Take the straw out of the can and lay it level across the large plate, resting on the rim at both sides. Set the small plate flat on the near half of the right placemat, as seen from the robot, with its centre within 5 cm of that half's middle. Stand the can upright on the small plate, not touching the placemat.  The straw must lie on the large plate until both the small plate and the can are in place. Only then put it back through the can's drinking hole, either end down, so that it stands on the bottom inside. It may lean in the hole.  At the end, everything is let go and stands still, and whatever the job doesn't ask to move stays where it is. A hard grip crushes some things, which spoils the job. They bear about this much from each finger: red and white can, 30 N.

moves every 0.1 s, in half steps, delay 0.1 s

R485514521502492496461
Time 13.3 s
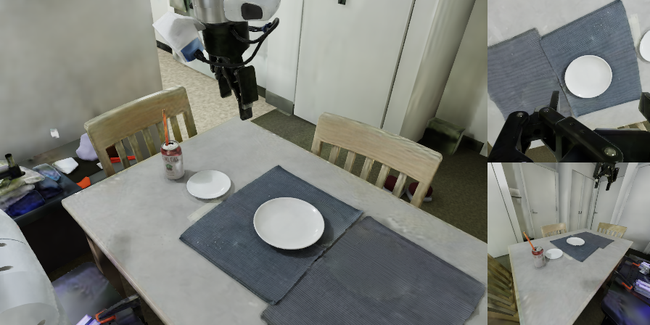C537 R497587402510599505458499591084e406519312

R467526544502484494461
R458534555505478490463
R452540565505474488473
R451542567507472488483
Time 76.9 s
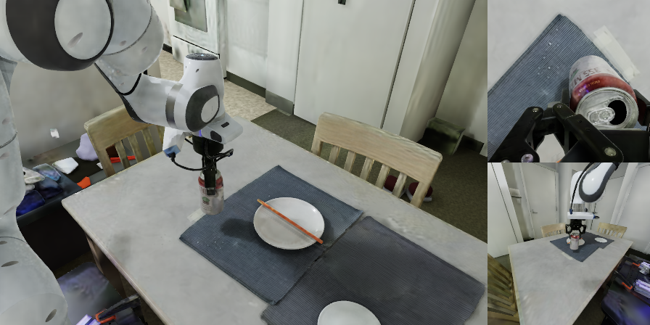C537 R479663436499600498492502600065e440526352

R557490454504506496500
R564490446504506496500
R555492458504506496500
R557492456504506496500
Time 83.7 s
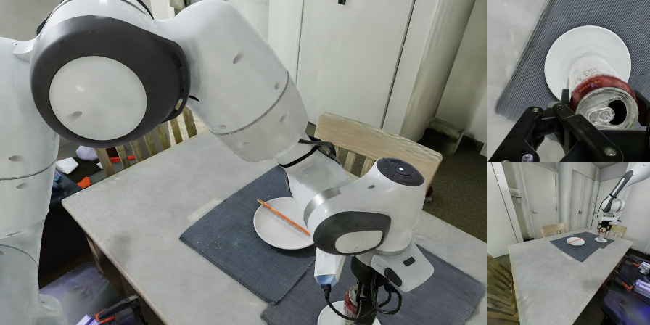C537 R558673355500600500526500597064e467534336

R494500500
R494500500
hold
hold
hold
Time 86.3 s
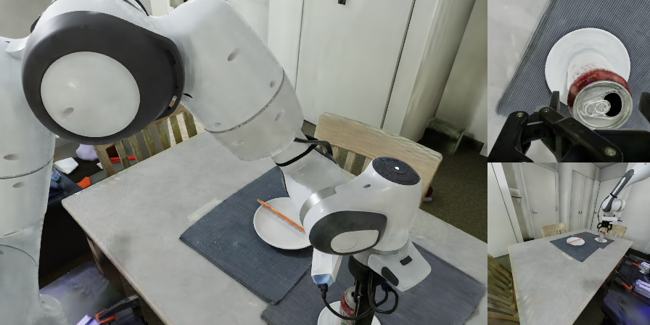C537 R557671355501600501526499597084e465533336

R481390539507508518460
R474424564510512525460
R473466570512514527460
R474496582514516531470
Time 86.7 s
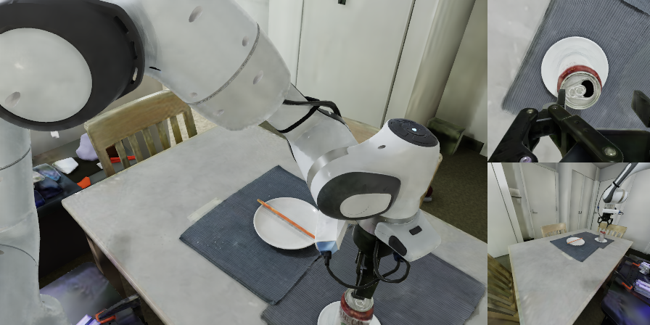C537 R555656361496600505530497595067e458528334

R476510589514516533480
R485514581512514533489
R488516585514516533500
R488518589516516535500
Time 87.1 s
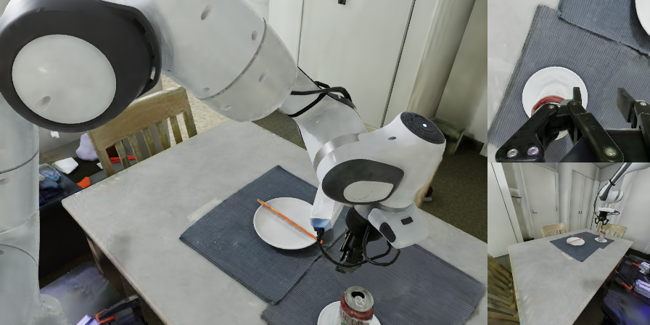C537 R549657373483598513537494593042e461530336

R491516582514514533500
R488518585514514533500
R488520587516516535500
R491518582516516533500
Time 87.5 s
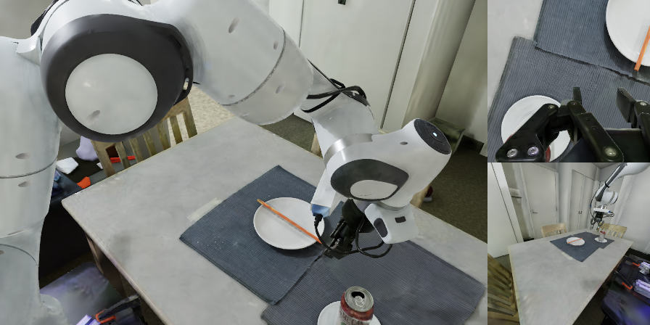C537 R546660385472593522545492589042e467535339

R491522582516516533500
R490524584518516535500
R491522578516514533500
R491524580518516535500
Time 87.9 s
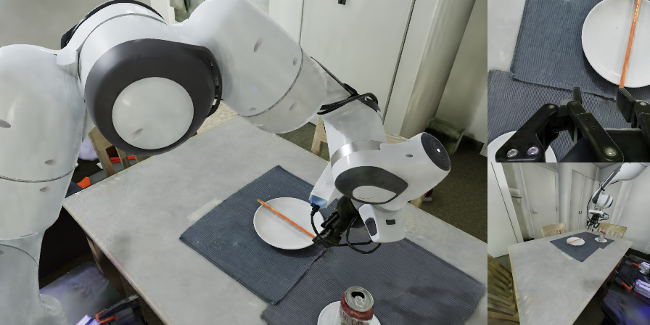C537 R543664397462587532553492584042e473541342

R490528584518516535500
R491524578518514533500
R491526580518514535500
R493524578518514533500
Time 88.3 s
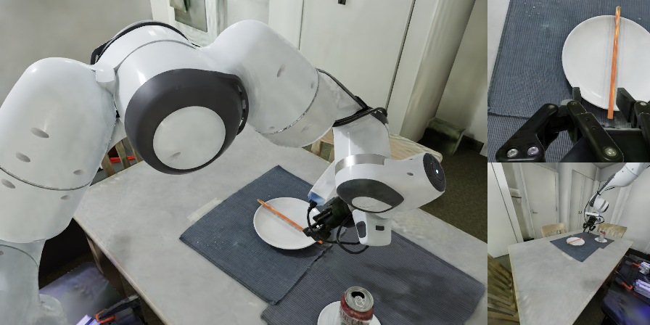C537 R540669409453578542561494579042e479548344

R495522572516514533500
R498514554514510527500
R501508546513508523500
R501502540511508521500
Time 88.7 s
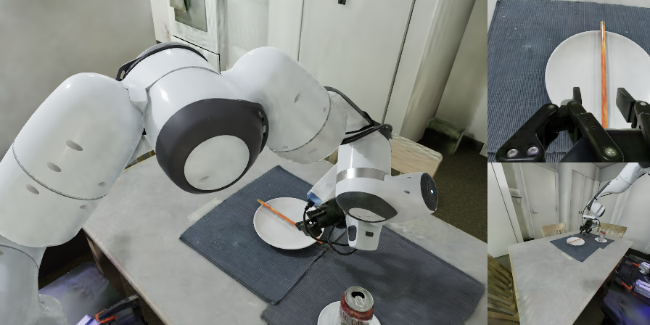C537 R537674418448569550566496575042e484555346

R501498538511508521500
R502496534511506519500
R502494528509504517500
R502494524509504517500
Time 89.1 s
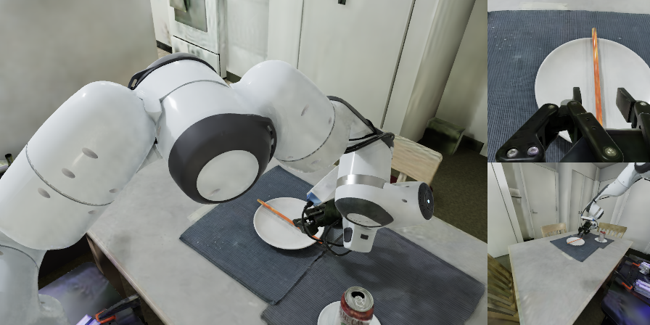C537 R536677423446565554569497572042e486559346

R502494524509504517500
R502492524509504517500
R503492522509504515500
R505490516507502513500
